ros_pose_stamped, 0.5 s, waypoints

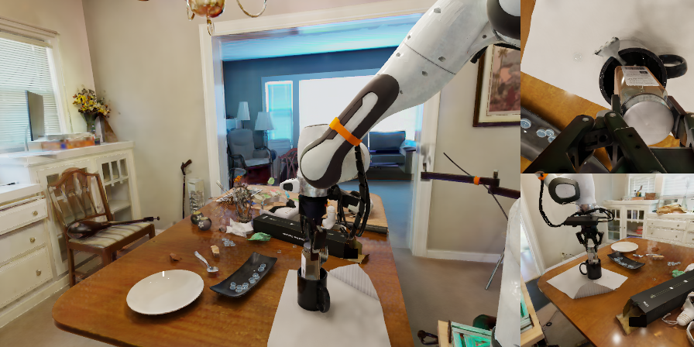R 425 -154 158, 1 -1 -100, -62 79 -1, 44. Camera 196 554 535, 47 -86 -20, -88 -47 -2
pose: {position: {x: 0.4247, y: -0.1544, z: 0.1583}, orientation: {x: -0.328, y: 0.945, z: -0.004, w: 0.002}}
gripper: {position: 0.0438}

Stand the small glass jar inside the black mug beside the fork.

pose: {position: {x: 0.4275, y: -0.1554, z: 0.1415}, orientation: {x: -0.097, y: 0.995, z: 0.000, w: 0.000}}
gripper: {position: 0.0032}
